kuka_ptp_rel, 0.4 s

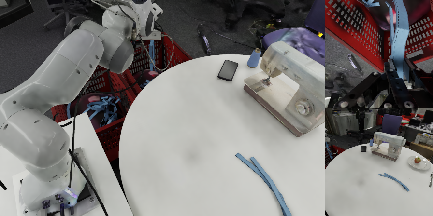R joints 29 70 22 -56 -29 152 -3, 660 606 102, 34 38 -86, -82 57 -7, 19. Camera 144 -432 843, 31 55 -77, 87 -49 0

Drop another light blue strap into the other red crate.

PTP_REL {A1 0.83, A2 2.79, A3 -0.23, A4 3.20, A5 0.07, A6 0.17, A7 -0.64}
GRIP(49.3)
